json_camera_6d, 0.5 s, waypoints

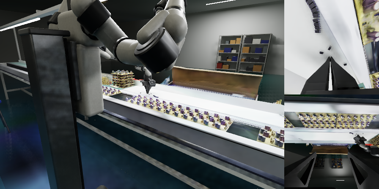R 120 -186 725, 34 69 64, -78 -17 61, 89. L 41 -17 1222, -2 94 33, -95 8 -29, 3. Camera 334, 0 -96 -28
{"right": {"position": [0.120, -0.186, 0.725], "rotation": [-0.529, 0.703, -0.476, -0.777, -0.174, 0.605], "gripper": 0.089}, "left": {"position": [0.041, -0.017, 1.222], "rotation": [0.299, 0.318, -0.900, -0.954, 0.084, -0.287], "gripper": 0.003}}

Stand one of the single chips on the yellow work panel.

{"right": {"position": [0.120, -0.186, 0.725], "rotation": [-0.529, 0.703, -0.476, -0.777, -0.174, 0.605], "gripper": 0.089}, "left": {"position": [0.030, -0.050, 1.197], "rotation": [0.303, 0.320, -0.898, -0.953, 0.084, -0.291], "gripper": 0.000}}
